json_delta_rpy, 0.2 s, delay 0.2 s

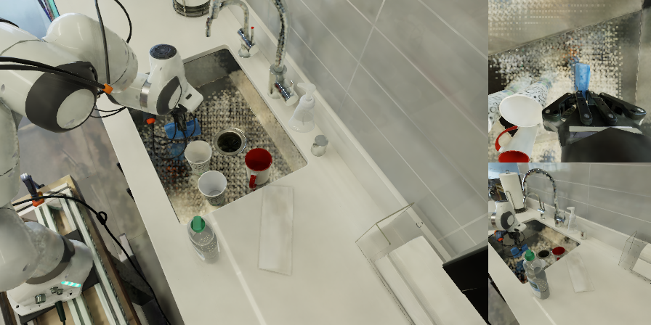R 478 262 -86, -1 0 -100, 31 95 0, 11. Camera 314 -414 895, 24 40 -88, 86 -52 0

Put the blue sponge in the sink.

{"arm": {"position": {"x": 0.2, "y": 0.3, "z": -7.4}, "grip": 0.00}}
